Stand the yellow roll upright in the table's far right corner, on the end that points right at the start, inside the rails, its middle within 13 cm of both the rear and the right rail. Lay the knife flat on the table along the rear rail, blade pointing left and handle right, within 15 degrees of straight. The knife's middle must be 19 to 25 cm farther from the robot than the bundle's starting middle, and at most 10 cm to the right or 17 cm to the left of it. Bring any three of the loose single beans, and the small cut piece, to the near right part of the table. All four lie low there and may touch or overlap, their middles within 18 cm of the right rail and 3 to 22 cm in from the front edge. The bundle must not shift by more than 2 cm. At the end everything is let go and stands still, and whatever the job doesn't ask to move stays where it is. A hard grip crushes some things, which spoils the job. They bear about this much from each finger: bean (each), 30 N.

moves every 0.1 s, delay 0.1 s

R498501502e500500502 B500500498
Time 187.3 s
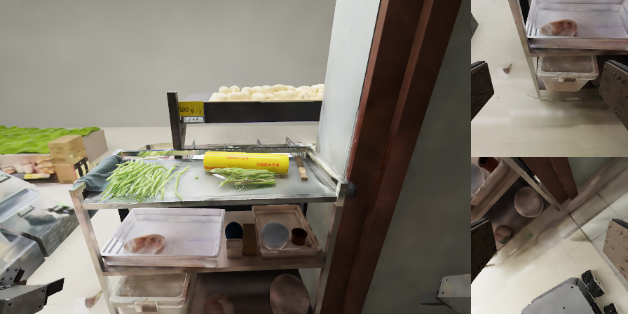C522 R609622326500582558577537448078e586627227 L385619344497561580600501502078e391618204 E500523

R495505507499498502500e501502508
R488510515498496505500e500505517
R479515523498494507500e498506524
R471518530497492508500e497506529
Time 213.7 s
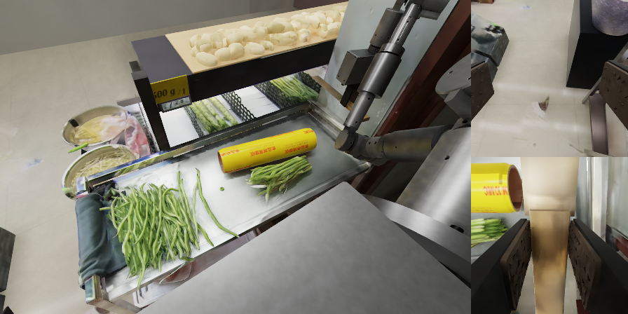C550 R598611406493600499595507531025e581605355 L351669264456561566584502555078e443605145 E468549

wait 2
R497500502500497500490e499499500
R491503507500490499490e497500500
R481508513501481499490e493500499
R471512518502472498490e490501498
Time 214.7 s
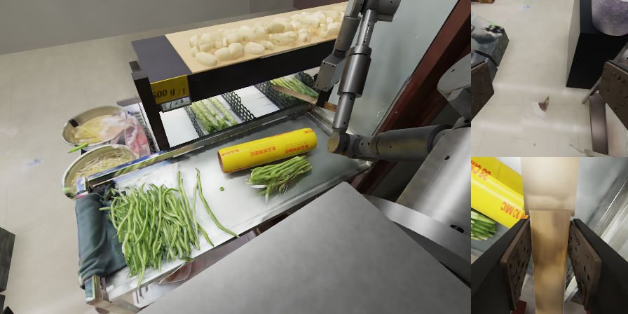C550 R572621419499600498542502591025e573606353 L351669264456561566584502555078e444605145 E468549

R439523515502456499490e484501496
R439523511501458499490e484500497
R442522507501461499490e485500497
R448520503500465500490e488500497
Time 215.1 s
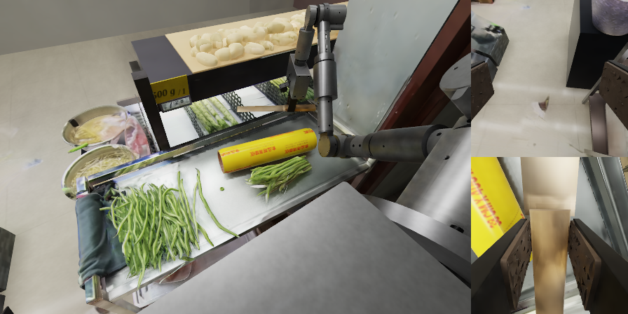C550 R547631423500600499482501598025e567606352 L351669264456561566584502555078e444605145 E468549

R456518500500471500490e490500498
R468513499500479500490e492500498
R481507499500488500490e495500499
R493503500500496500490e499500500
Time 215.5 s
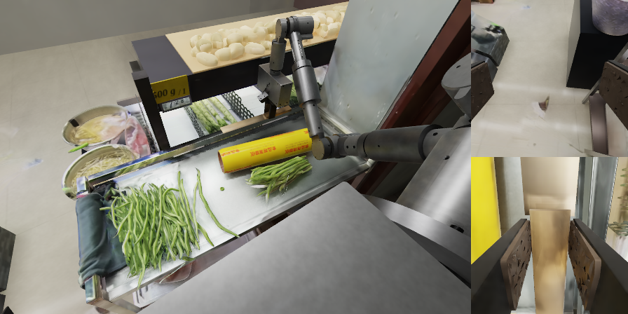C550 R535636423500600499457501590025e564606351 L351669264455561566584502555078e444605145 E468549

hold
hold
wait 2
R500515501e502504495
R500549502e505513483
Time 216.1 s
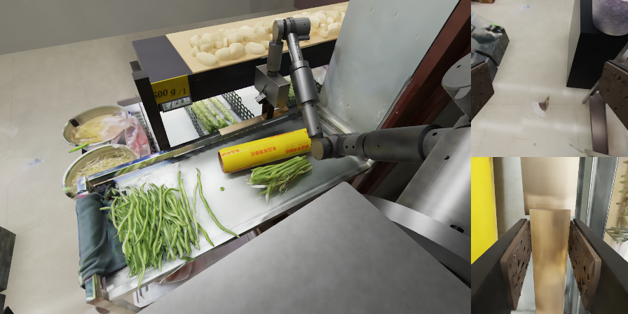C550 R535638424500600500456500590025e564608349 L351669264456561566584502555078e444605145 E468549

R501574500e507518474
R501564494e506516477
R501529495e503507489
R500506498
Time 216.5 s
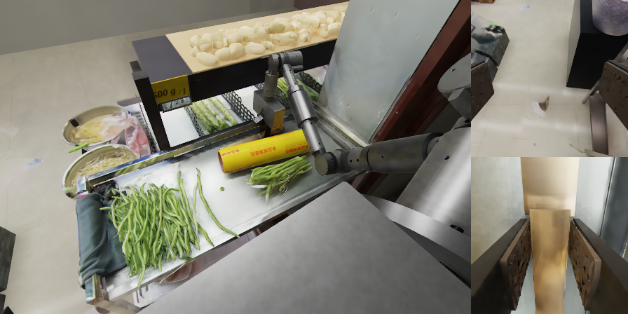C550 R535661422500600499456501590025e566612343 L351669264456561566584502555078e443605145 E468549

hold
hold
hold
R500500500500500500514
R500500500500500500510
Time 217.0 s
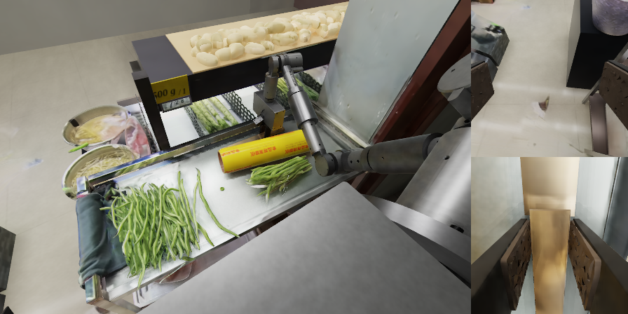C550 R535661422500600499456501590032e566612342 L351669264456561566584502555078e444605145 E468549

hold
hold
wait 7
R498486499500500499500e498497504
R496461496500501497500e493492511
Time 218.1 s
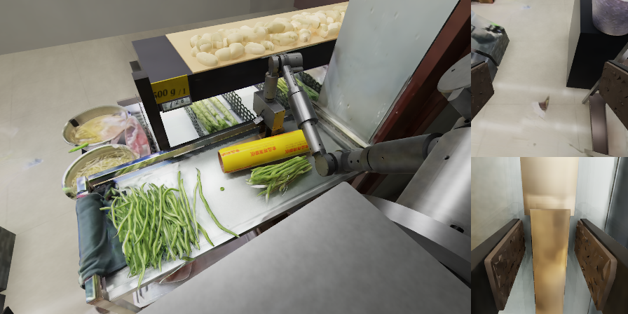C550 R535657422501600499456502590035e565611344 L351669264456561566584502555078e444605145 E468549

R496456496500502497500e492490513
R497477498e496494507
R499495500
R501500500
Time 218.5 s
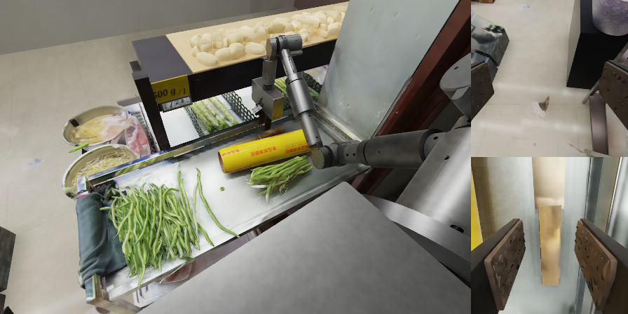C550 R533648421503600499457502590035e563609346 L351669264456561566584502555078e443605145 E468549

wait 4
R496499497500500498500e497499500
R485497488500501493500e488498498
R471492478502502487500e476497495
R460485470506503481500e466495492
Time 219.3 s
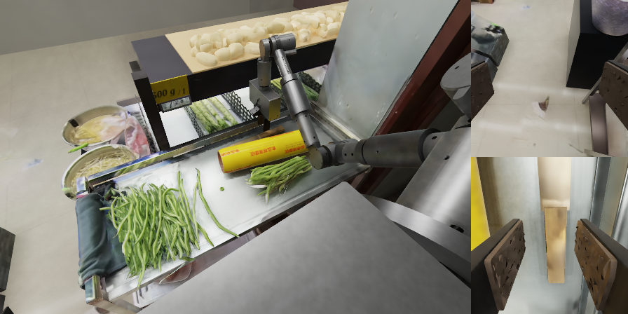C550 R529646417514599500460505592035e558609345 L351669264456561566584502555078e444605145 E468549

R454475466512504478500e460493489
R451463464519506477500e457491487
R451452464525507479500e456488486
R453445463530507483500e459487485
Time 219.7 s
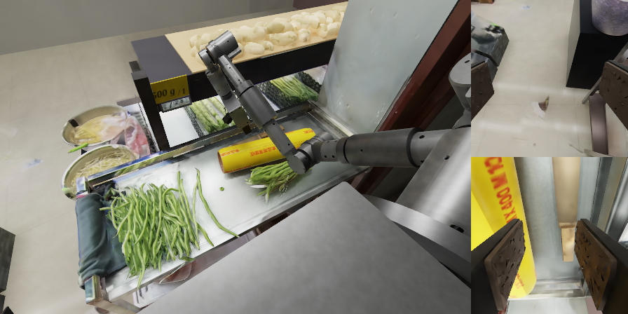C550 R510632402546586522470492595035e543606340 L351669264455561566584502555078e444605145 E468549

R457444464532507488500e464488485
R464448466531506492500e470488486
R473458472525504496500e478491489
R484474483515502499500e488495493
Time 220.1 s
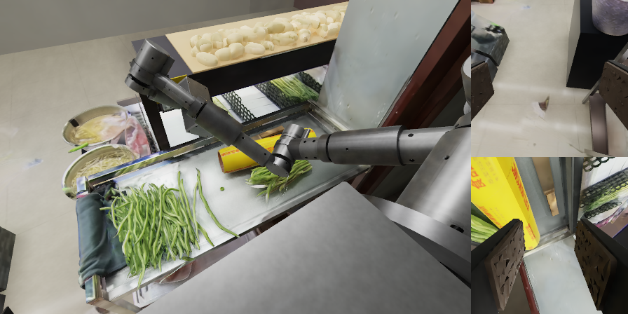C550 R494611388559564550475456586035e531602335 L351669263455561566584502555078e444605145 E468549

R494490493506501500500e495498497
R499498499
hold
hold
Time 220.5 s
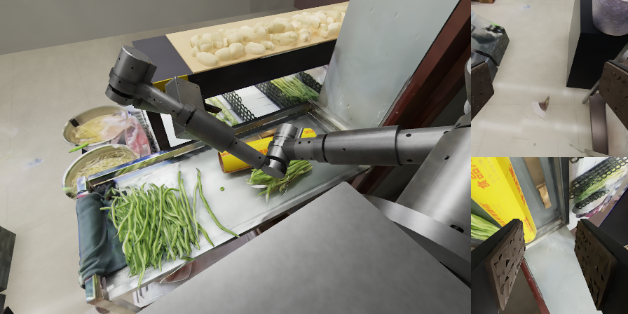C550 R493609386559561552476451584035e528601333 L351669264456561566584502555078e444605145 E468549

hold
R499504500501500500500e501502498
R496516499504501499500e502505492
R492531498508501499500e502510484
R488544495511500499500e504513478
R488552491512499499500e504514475
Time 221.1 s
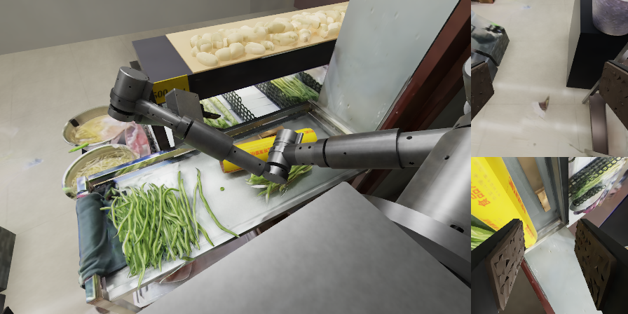C550 R490620386561554558478441578035e529604328 L351669264456561566584502555078e444605145 E468549

R488554488511498500500e504513474
R490550487509498501500e504511475
R493540488507497501500e503508480
R496525491504498501500e503505487
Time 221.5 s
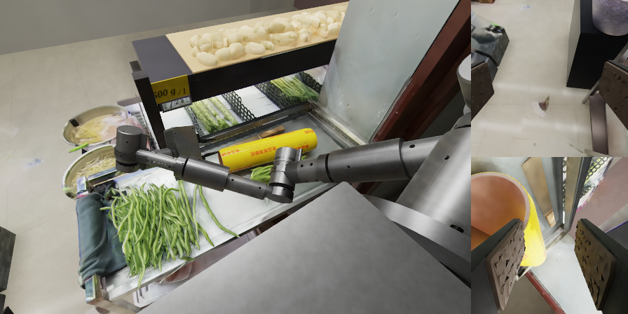C550 R486641381558546567477431568035e531608319 L351669264455561566584502555078e444605145 E468549

R498510496e501502494
R499502499
hold
hold
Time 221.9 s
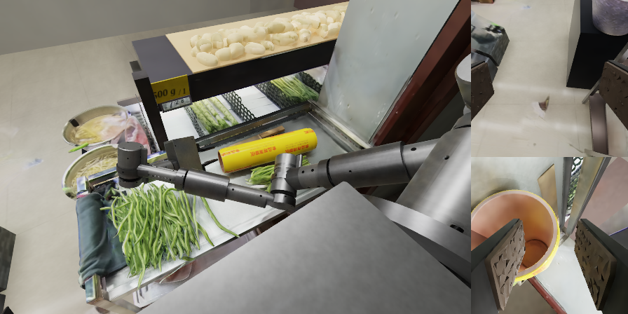C550 R485643380557546568477430567035e534611318 L351669264455561566584502555078e444605145 E468549

hold
R510504509e510505503
R530512524e527514509
R536514526e532516509
R521508513e518508504
R506502503
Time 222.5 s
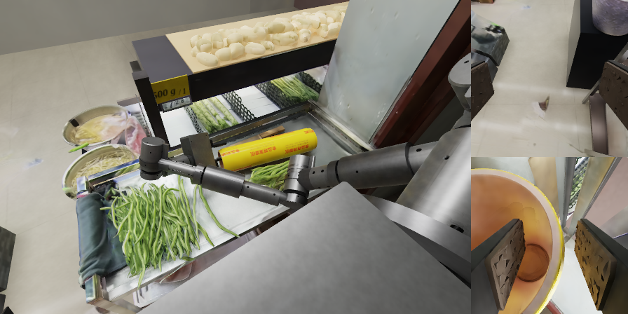C550 R496647388558545567477429567035e540614319 L352669264456561566584502555078e443605145 E468549

hold
hold
hold
R500500500500500500465
R500500500500500500465
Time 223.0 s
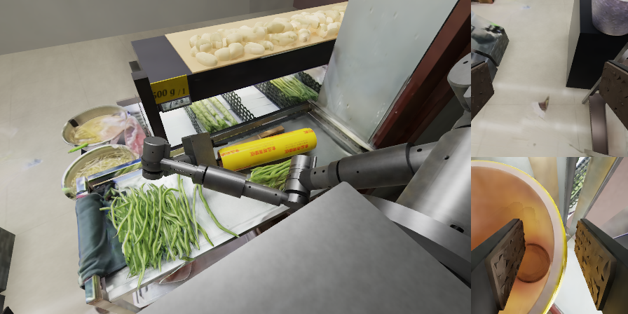C550 R496648388557546568477429567017e541614320 L351669264455561566584502555078e444605145 E468549

R500500500500500500483
R500500500501501500484
R500500500501500500484
hold
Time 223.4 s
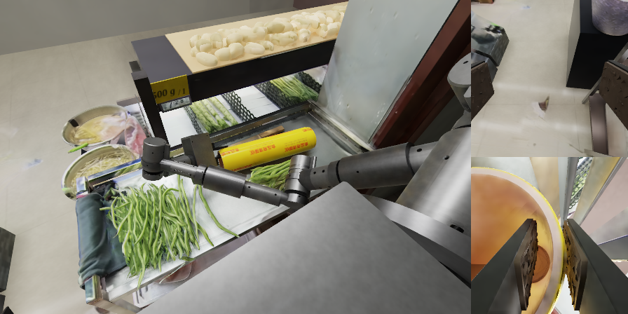C550 R496648388558545568476430567017e541614319 L351669264455561566584502555078e444605145 E468549

hold
hold
hold
R500495503501501502490e500499501
R501483509504504507490e500498505
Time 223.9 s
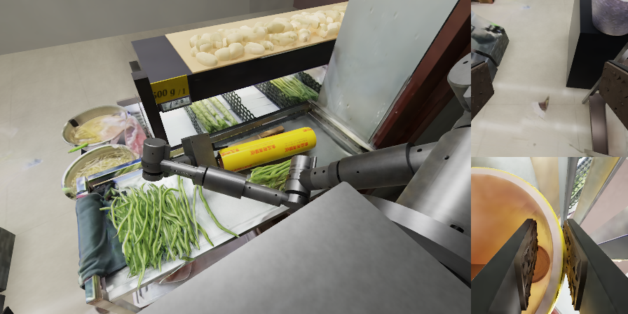C550 R496647388558545568476429567017e541614320 L351669264456561566584502555078e444605145 E468549

R503467518508507513490e501497509
R507451526512511519490e501496513
R514438532515514524490e501495516
R523428535519517528490e502494519
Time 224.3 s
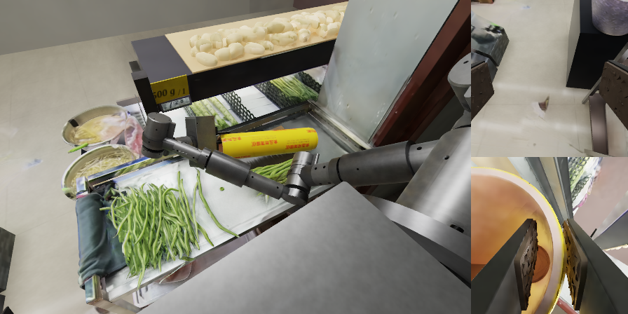C550 R499628397556550566507418556017e541613324 L351669264456561566584502555078e444605145 E468549

R534421534521520530490e503493521
R545418531522521531490e503492522
R555419525523522530490e505492521
R562425517522522528490e505491521
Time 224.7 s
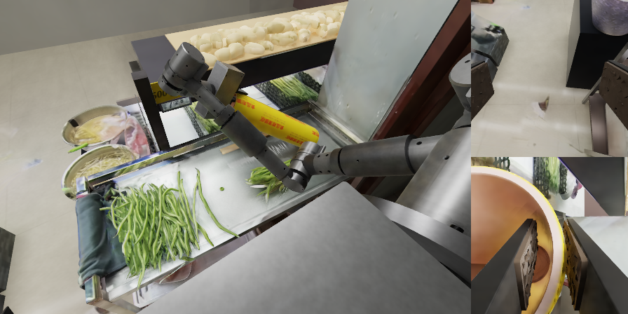C550 R517595410553554566560422516017e542610333 L351669264455561566584502555078e444605145 E468549

R564434509519520526490e505491520
R561445502518518523490e505492517
R553457498515516519490e504493514
R541470496511512514490e503494511
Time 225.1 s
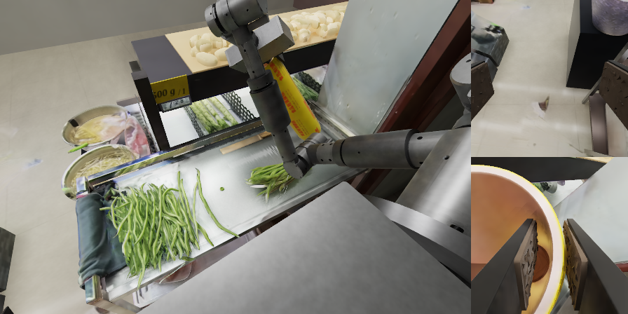C550 R543571412552555565583451475017e544607340 L351669264456561566584502555078e444605145 E468549

R524483497507507508490e502497506
R509493499503502502490e501499502
R501498500
hold
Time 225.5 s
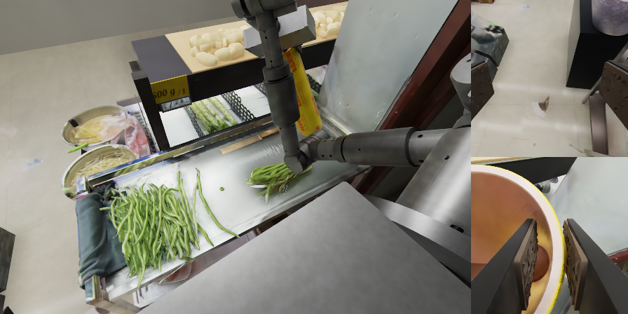C550 R548568411552555565584456469017e545606341 L351669264456561566584502555078e444605145 E468549

R500498501
R500498501
hold
hold
hold
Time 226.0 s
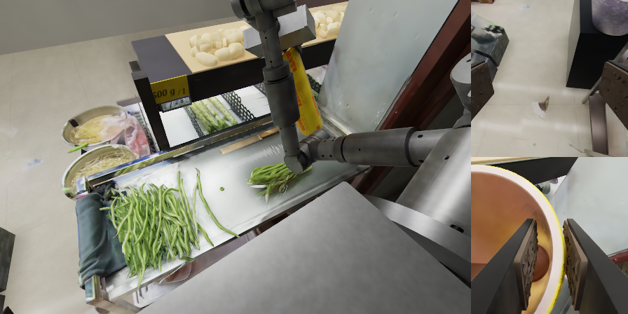C550 R547568411552555565584456469017e545606342 L351669264455561566584502555078e444605145 E468549

hold
R505501503499501502490e501498502
R517503512498504506490e504496508
R532506522498507511490e508494514
R545509529499510515490e513492518
